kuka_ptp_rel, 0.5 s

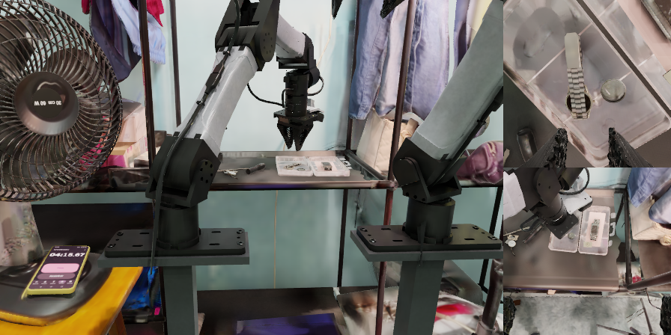R joints 26 65 101 -85 17 18, 222 -134 374, 69 2 -72, 2 -100 -1, 94. L joints -31 135 122 -67 -4 15, 440 -55 73, 20 -2 -98, -71 -69 -13, 29. Camera -471 102 251, 97 -4 -25, -4 -100 0

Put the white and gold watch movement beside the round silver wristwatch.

L: PTP_REL {A1 3.32, A2 -2.37, A3 -3.70, A4 -2.67, A5 -1.78, A6 -16.75}
L: GRIP(29.1)
